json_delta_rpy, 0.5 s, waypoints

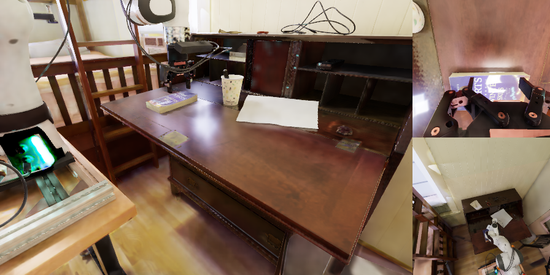R 468 -46 67, -1 2 -100, -100 6 1, 86. Camera -34 -640 281, 65 59 -48, 67 -74 -1

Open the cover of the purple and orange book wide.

{"arm": {"position": {"x": 4.8, "y": -7.3, "z": -65.0}, "rotation": {"roll": -6.0, "pitch": -0.1, "yaw": -0.7}, "grip": 1.00}}
